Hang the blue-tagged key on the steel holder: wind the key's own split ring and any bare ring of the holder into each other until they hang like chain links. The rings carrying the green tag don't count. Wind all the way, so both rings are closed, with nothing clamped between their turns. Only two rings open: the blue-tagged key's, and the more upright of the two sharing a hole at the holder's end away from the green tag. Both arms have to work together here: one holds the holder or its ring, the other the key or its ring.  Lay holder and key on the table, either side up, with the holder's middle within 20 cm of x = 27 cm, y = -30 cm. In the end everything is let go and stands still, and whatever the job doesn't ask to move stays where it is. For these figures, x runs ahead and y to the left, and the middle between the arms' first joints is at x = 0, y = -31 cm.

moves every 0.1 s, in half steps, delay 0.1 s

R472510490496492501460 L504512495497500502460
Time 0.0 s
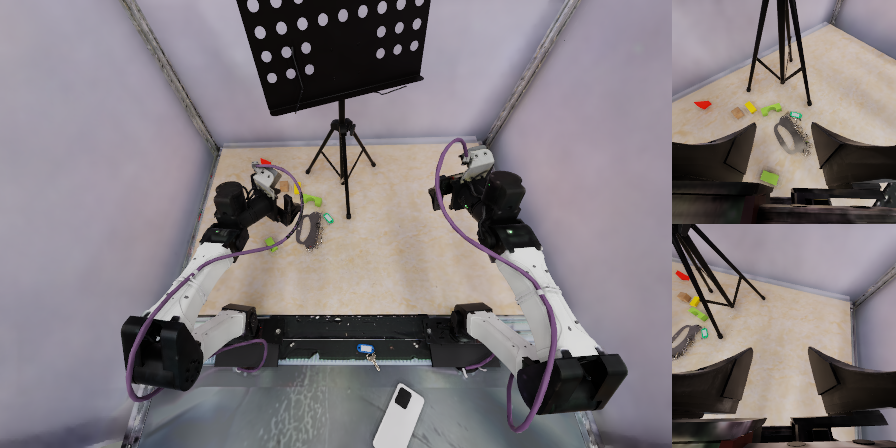C560 R570651366478532592597495525086 L460662365560530574578498437086

R444520482493484500460 L506524491492500503460
R421530474489478502460 L508536487487500506460
R413536465487474502467 L513542484486502507468
R420540461487476502472 L514544481487502509473
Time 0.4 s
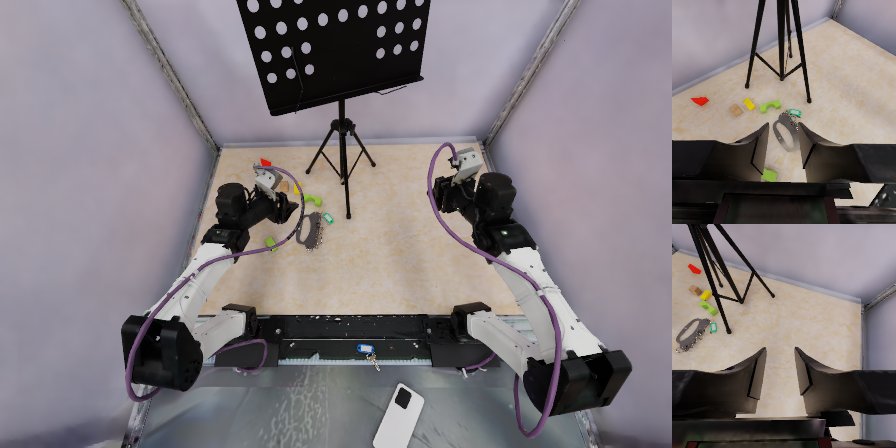C560 R560653363468536588593495536031 L461665364560534573578497437031

R423538458487478502485 L512548482485502510485
R425538454487478502500 L509548482485500510500
R426534449487478499500 L509546482486502512500
R428532448487478499500 L508546480488502511500
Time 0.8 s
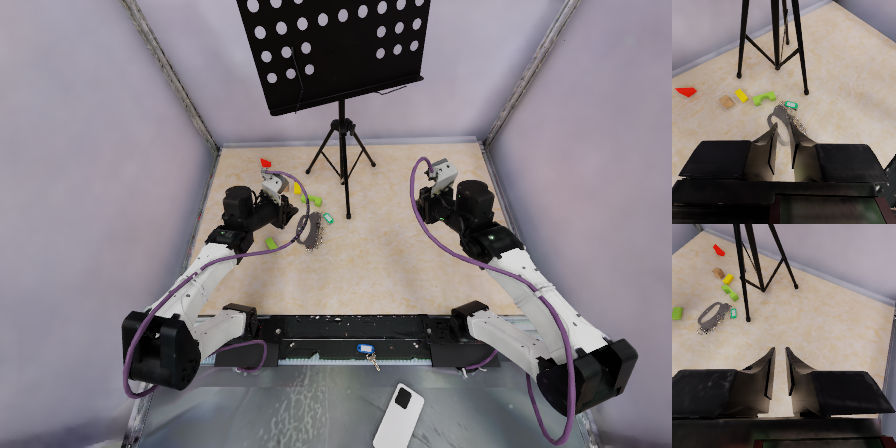C560 R547659357456542580587498549016 L462671361559541570578494438017

R432532443487478499500 L507546478487502513500
R437534439487478499500 L507544478487502513500
R440536437487478499500 L507544478489504515500
R442536433488476496500 L504544478489504515500
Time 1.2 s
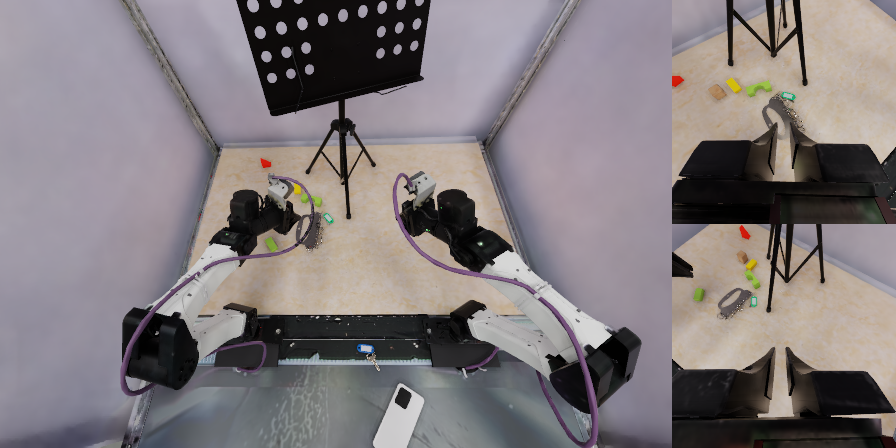C560 R535664348446547570579500561016 L463677358557548566578493438017

R444534429488476496500 L503546476489504515500
R446532428488476496500 L503544476489504515500
R452534426489478495500 L504544473489504515500
R457534423488478493500 L504544473489504515500
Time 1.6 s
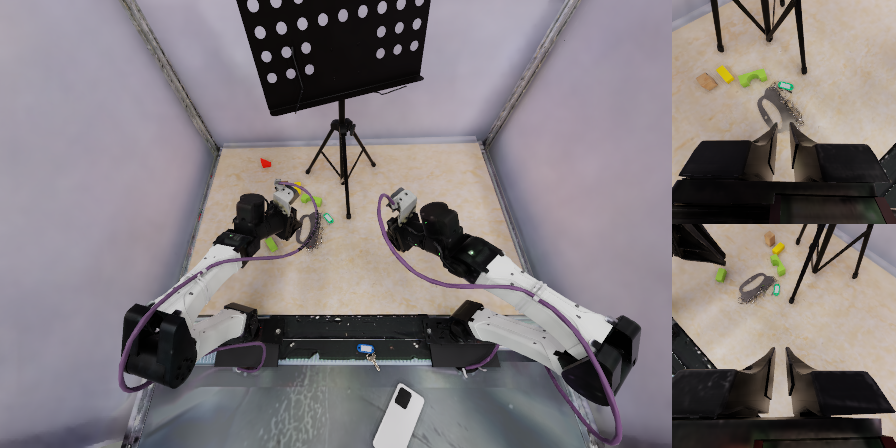C560 R526669337437552558569501573016 L464682355555555562578494437016

R460534421488478493500 L501544473490504517500
R465534420490476492500 L501542473490506517500
R470536417490476492500 L498542472490506517500
R472536417492476491500 L498540472490506517500
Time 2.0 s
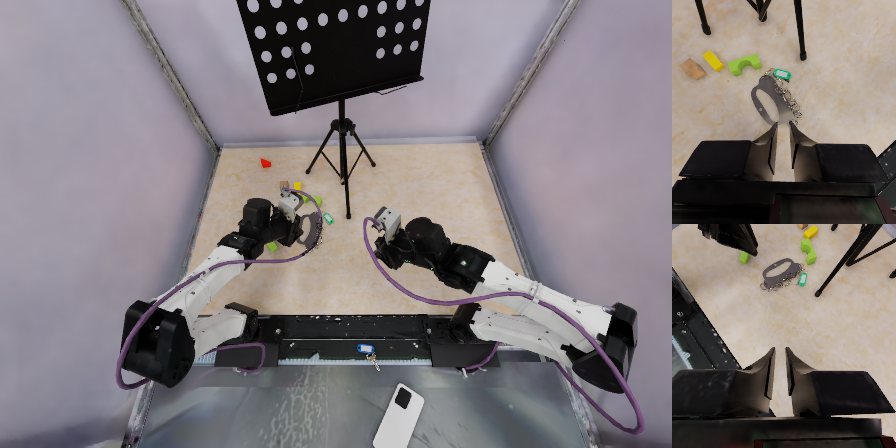C560 R519673326432556547558502581016 L464687351553561559577494437016

R477534414492476491500 L499542470490506517500
R482534413493476490500 L499542470488506518500
R487534414492476488500 L497540468488506518500
R493536412494476487500 L495540467488506518500
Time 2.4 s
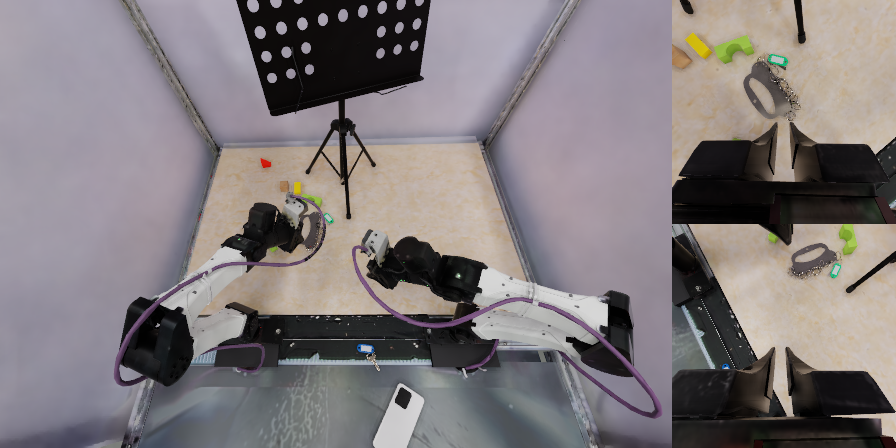C560 R514679310428562532543503590016 L464693347549569554577495436016

R499536413494476487500 L492538467491508518500
R502538411494476487500 L492540467491508518500
R511538413495476486500 L493528476493506515500
R513536413498474487500 L497518485495506511500
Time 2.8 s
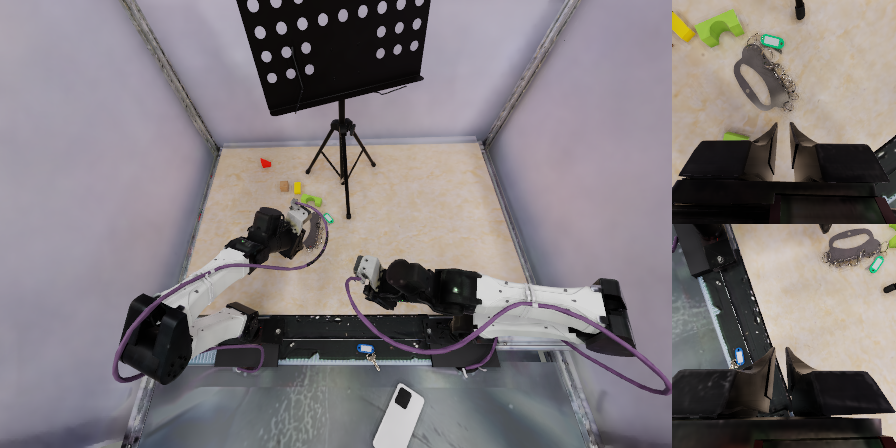C560 R513684296428567519527503596016 L463698342546574549576497435016

R518536417498474487500 L497510492498504508500
R524536418500474486500 L499506496499504506500
R527534423500476486500 L501504497501504504500
R529532429501478487500 L502502496501506504500
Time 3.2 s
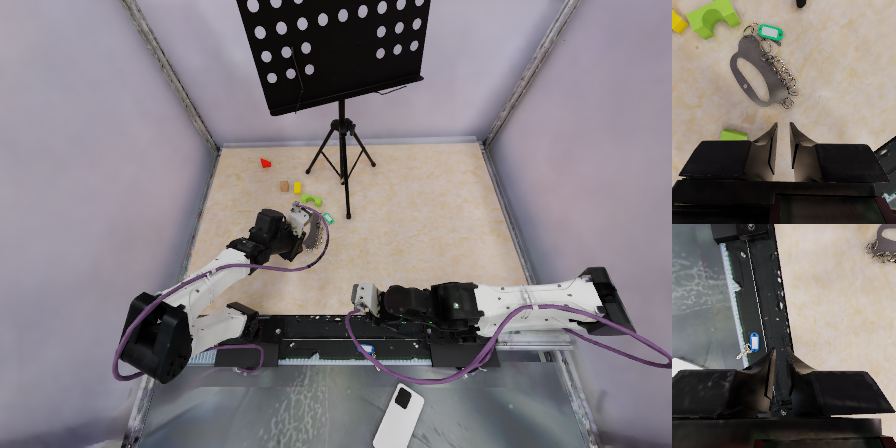C560 R515688283430571508512502599016 L463699342544576548576497435016

R524524454500486490500 L502502496501504504500
R525522466502490492500
R522518473502492492500
R523518470503490493500
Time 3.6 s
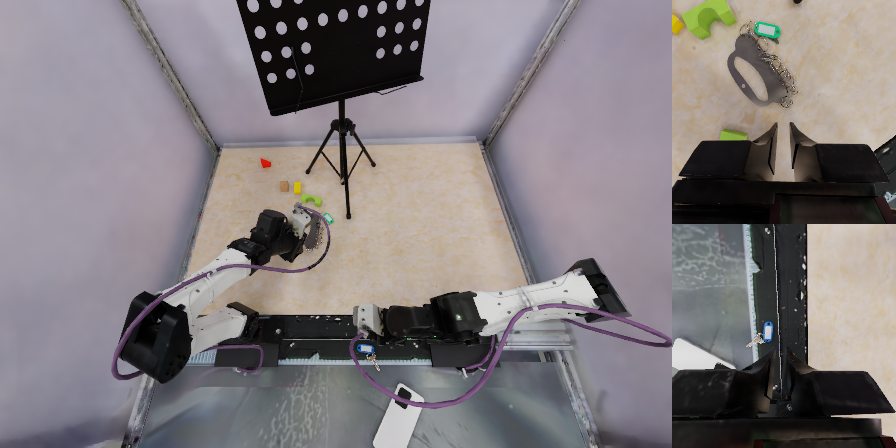C560 R518692274433574500500501600016 L463699341544576547575499433016

R522518473503490493500
R521516481503494493500
R519514485503496493500
R515512487501496494500
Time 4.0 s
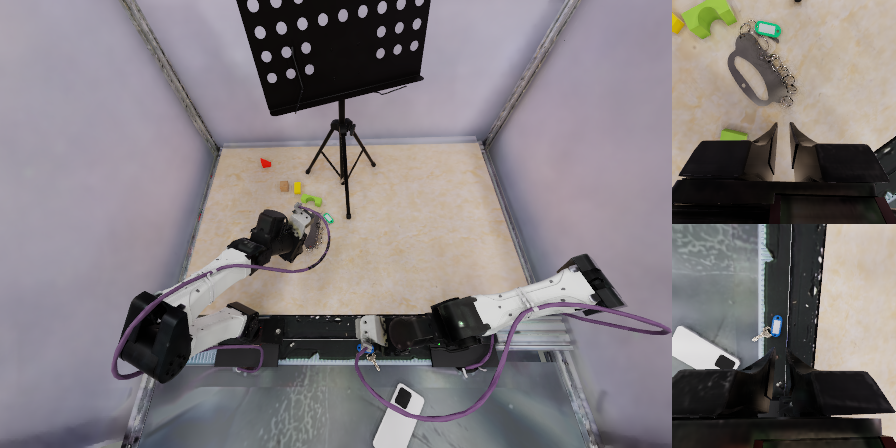C560 R520693270435576496494500600016 L463699341543577547575499433016

R515512487502496496500
R515514487502496496500
R515512490
R511508495
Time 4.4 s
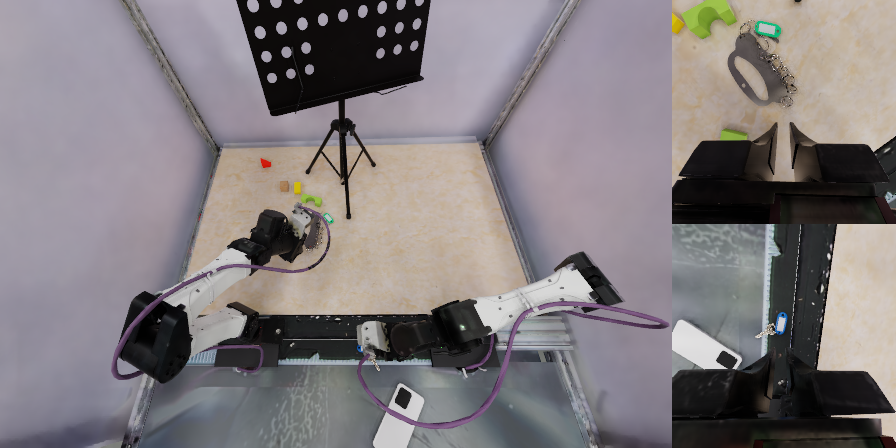C560 R521694267436577494490500600016 L463699341543577547575499433016

R507506500
R507504503
R507506503
R507506503
R506504501
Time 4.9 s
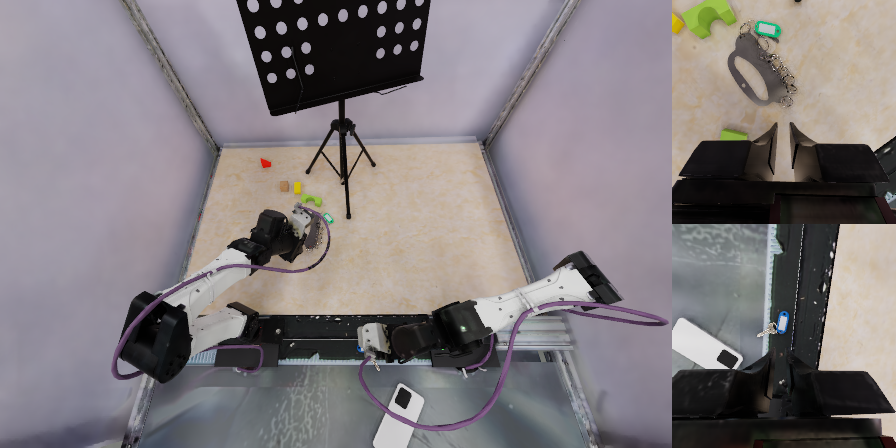C560 R522695267436577494491500600016 L463699341543577547575499433016

R506502501
hold
hold
hold
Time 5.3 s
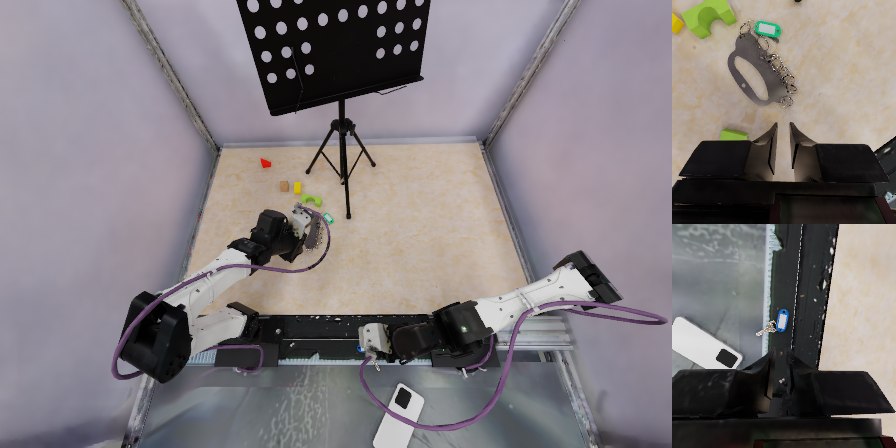C560 R522695267436577495491499600016 L463699341543577547575499433016

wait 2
R498508497512492492500
R498514494524484486500
R497518492536476482500
R491512494541472482500
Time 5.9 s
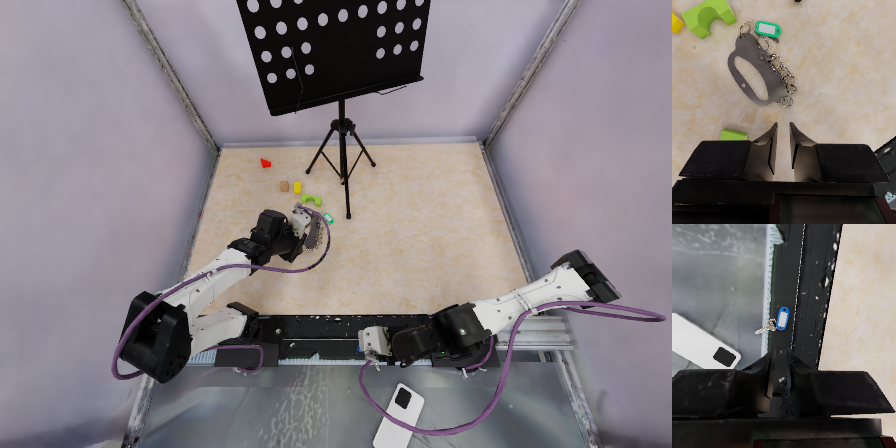C560 R524699266443582498486493599016 L463699341543577547575499433016

R483496497543470488500
R477488499542470493500
R476488497544468494500
R481494496545466491500
